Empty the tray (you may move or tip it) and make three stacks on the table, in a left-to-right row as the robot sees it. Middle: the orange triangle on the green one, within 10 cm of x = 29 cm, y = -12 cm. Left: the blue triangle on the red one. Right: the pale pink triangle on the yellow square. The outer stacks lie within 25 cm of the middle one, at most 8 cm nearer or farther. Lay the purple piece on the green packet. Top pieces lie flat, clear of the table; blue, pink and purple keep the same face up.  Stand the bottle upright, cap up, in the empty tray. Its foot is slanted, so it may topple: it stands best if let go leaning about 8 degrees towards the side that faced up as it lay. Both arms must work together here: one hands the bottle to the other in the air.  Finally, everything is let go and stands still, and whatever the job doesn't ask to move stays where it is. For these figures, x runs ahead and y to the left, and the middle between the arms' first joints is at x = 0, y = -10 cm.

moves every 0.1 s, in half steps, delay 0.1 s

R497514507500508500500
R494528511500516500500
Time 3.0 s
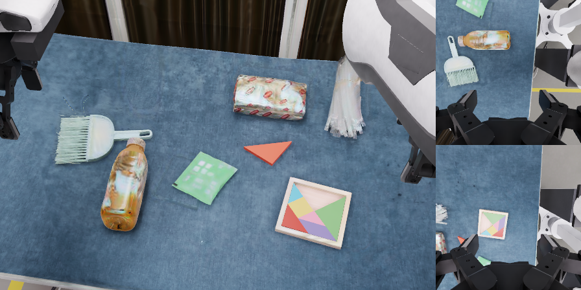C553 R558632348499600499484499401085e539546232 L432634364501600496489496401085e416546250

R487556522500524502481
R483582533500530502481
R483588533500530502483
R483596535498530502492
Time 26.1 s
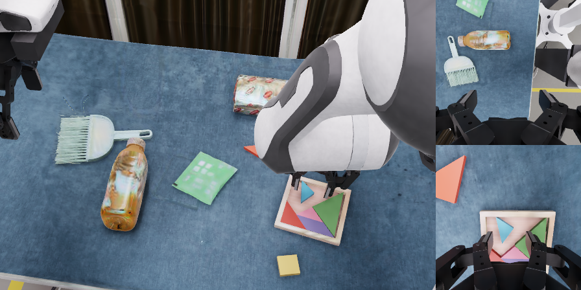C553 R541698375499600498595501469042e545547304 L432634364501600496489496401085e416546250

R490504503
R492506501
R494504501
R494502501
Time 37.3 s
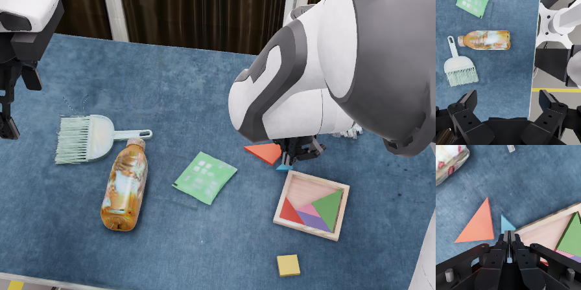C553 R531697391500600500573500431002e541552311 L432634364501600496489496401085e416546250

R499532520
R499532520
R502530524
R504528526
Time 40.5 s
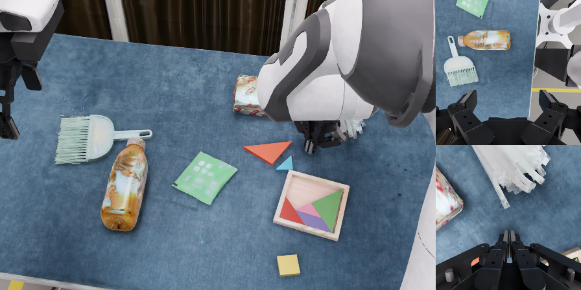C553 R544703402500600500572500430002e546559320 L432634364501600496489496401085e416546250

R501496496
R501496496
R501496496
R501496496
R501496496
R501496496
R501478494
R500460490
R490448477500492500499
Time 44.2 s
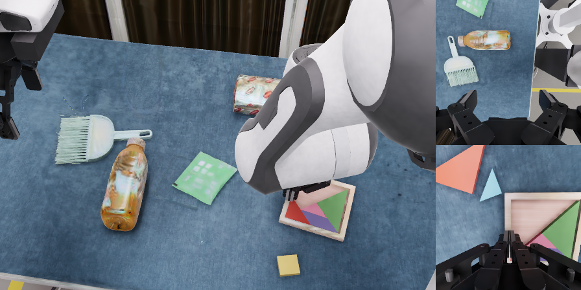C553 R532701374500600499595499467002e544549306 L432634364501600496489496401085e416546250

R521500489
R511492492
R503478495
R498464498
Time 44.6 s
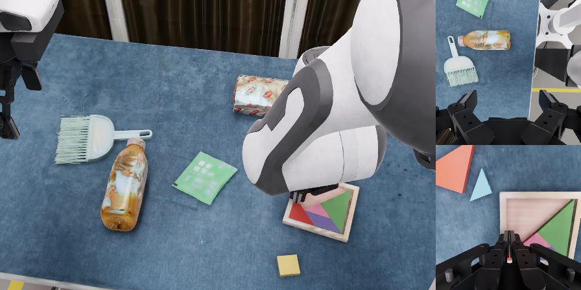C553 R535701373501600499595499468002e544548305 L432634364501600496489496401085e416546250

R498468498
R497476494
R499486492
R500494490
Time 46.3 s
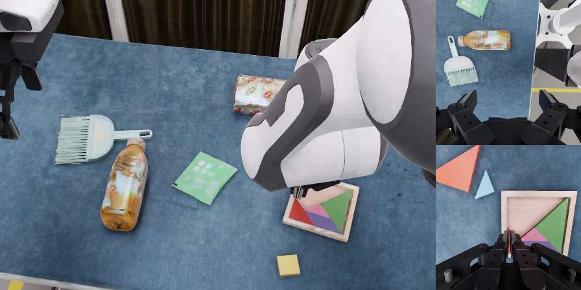C553 R534696373500600501595500468008e544546300 L432634364501600496489496401085e416546250

R501524546500504500516
R499526549498504500508
R501528544
R501530534
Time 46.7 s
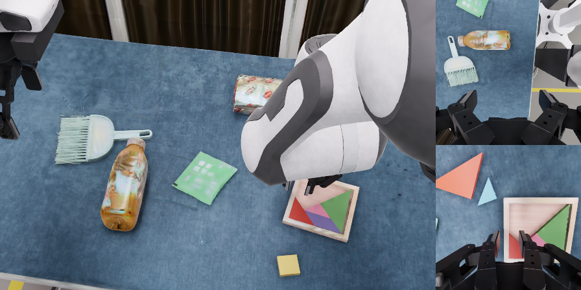C553 R534696376500600501595500467028e544547302 L432634364501600496489496401085e416546250

R502532526
R501534520
R503536518
R501536518
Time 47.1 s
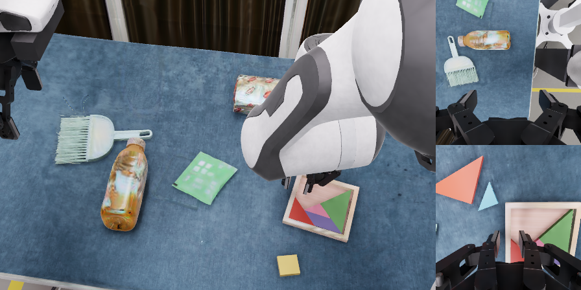C553 R534698377500600500594500467028e544548305 L432634364501600496489496401085e416546250

R501536520
R501532522
R500530524
R500524524
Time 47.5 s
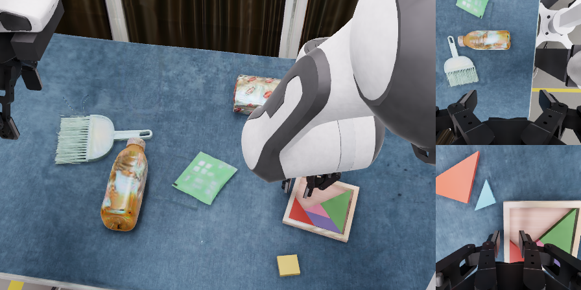C553 R534701377499600498594500467028e545549307 L432634364501600496489496401085e416546250

R500520524
R500516524506502499472
R499512522506502499472
R499512522506502497475
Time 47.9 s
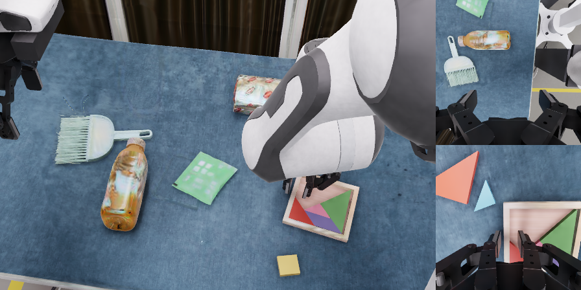C553 R534701377499600498594500467021e545549307 L432634364501600496489496401085e416546250

R499510522506502497484
R505510519504502497491
R511510517
R518510513
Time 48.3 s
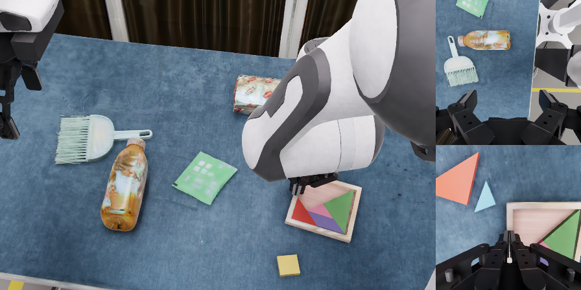C553 R535701377499600498594500467002e545549307 L432634364501600496489496401085e416546250

R528510510
R533510507
R537510502
R535510501
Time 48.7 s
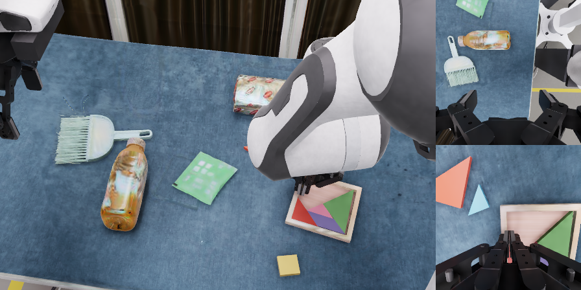C553 R538701377500600498594500465002e546549307 L432634364501600496489496401085e416546250

R530510497
R522510499504498499527
R514510502506496499527
R507500505506498499524
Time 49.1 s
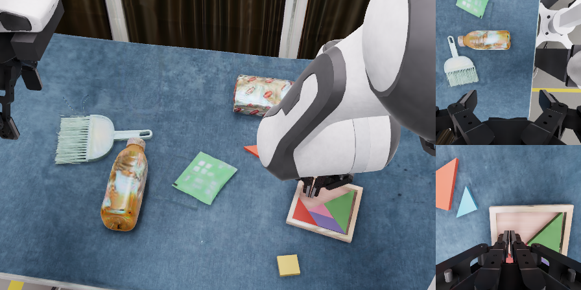C553 R541702376500600498594499465008e547549307 L432634364501600496489496401085e416546250

R503492508506498499516
R501480508506498499508
R501470508506498499500
R501476504
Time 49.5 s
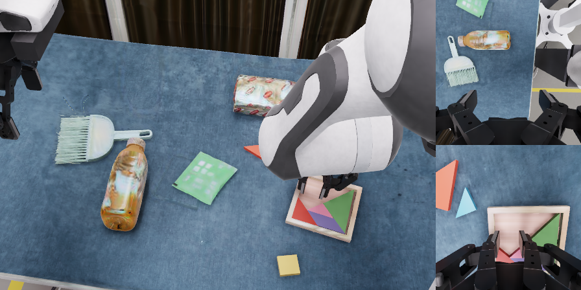C553 R542700377500600499594500466028e547549306 L432634364501600496489496401085e416546250

R502484500
R502492498
R501498496
hold
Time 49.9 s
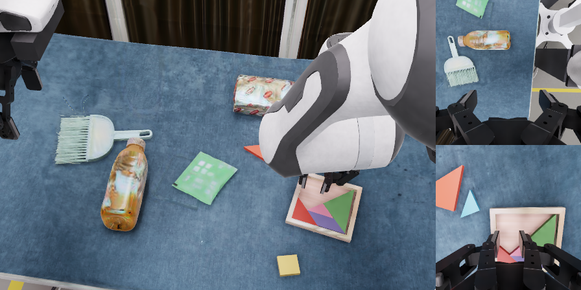C553 R542698377500600500594500466028e547548304 L432634364501600496489496401085e416546250

hold
hold
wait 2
R498486500500508500500
R498472500498518500500
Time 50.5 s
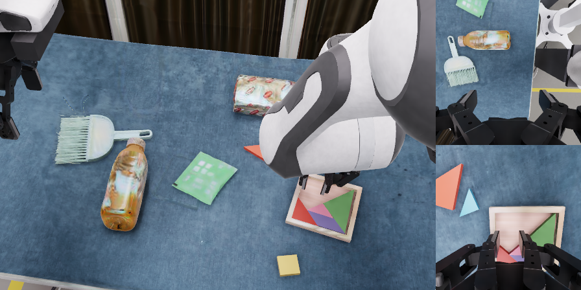C553 R542698377500600500594500466028e547547303 L432634364501600496489496401085e416546250

R496468499498532500540
R495468497498542500540
R491478495496548501538
R489488494496552501529
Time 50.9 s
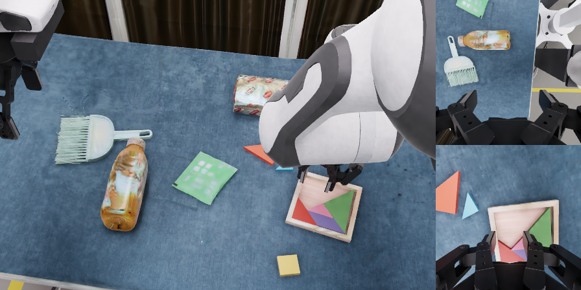C553 R542694377499600499589501454043e546546301 L432634364501600496489496401085e416546250

R487496492496554503521
R485500492496554503513
R485512492496554503505
R485522492496554501500
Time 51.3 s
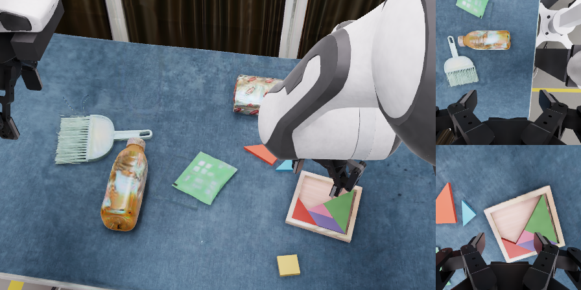C553 R541693376497600498575501434068e546545299 L432634364501600496489496401085e416546250

R487532494496554501500
R488540498496554503500
R490538503498540502500
R495540509500532500500
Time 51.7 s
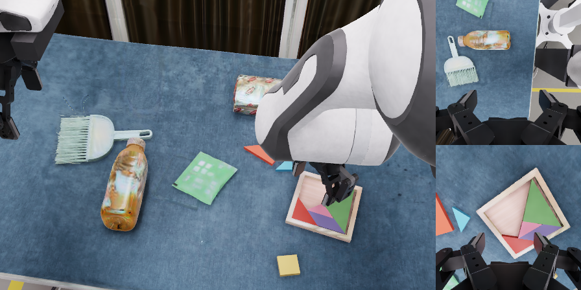C553 R540695373494600496557500418068e546546300 L432634364501600496489496401085e416546250

R496542515502528500500
R496536517504522499500
R495536519504516497500
R495532521504512497500
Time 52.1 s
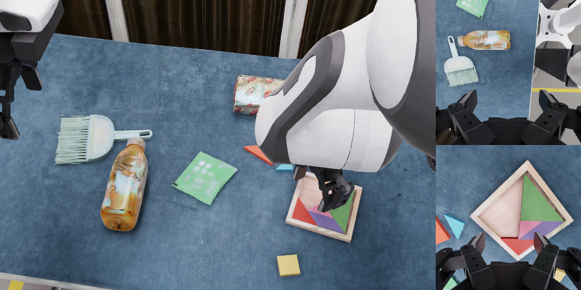C553 R540698372493600495547499412068e546547302 L432634364501600496489496401085e416546250

R495530521504508497500
R497530523504506497500
R497530523504506497500
R497530523504506497500
